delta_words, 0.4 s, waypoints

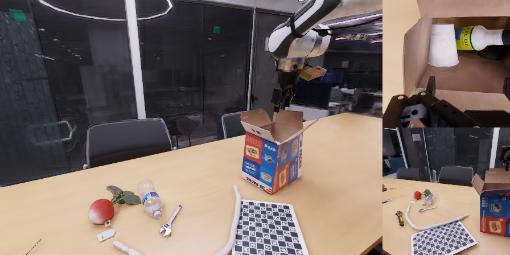R 384 173 789, 2 99 16, -78 11 -61, 88. Camera 500, -1 30 96, 100 2 0

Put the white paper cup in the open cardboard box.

R left 5 up 7 near 2 tipnear 1 tipleft 1 open 1
